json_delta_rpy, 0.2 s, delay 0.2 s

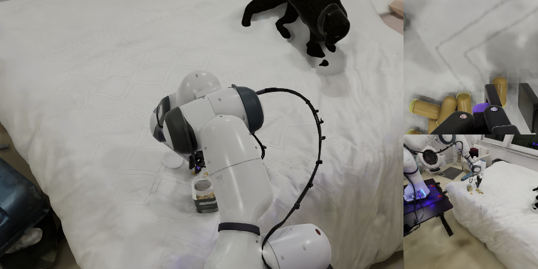R 669 -144 32, 0 0 -100, 95 33 0, 21. Camera -607 420 1454, 67 -31 -68, -42 -91 0

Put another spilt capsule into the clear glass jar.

{"arm": {"position": {"x": -0.3, "y": 0.1, "z": -2.2}, "grip": 0.22}}
